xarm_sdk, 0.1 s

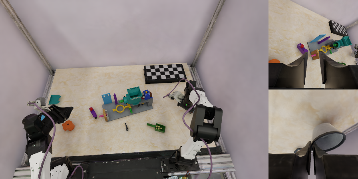R 296 -429 67, 12 -12 -99, 73 -67 17, 6. L 270 282 249, 93 -29 -23, -12 -82 56, 32. Camera -131 -43 983, 56 -3 -83, -6 -100 0
right.set_servo_cartesian([296.4, -429.3, 67.2, 170.2, 0.1, 47.4])
right.set_gripper_position(53)
left.set_servo_cartesian([270.2, 281.9, 249.2, 112.0, -52.5, 55.0])
left.set_gripper_position(301)

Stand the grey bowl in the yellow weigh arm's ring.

right.set_servo_cartesian([293.0, -395.5, 79.3, 168.2, -0.8, 49.5])
right.set_gripper_position(0)
left.set_servo_cartesian([281.6, 273.6, 241.6, 114.8, -55.0, 54.8])
left.set_gripper_position(292)
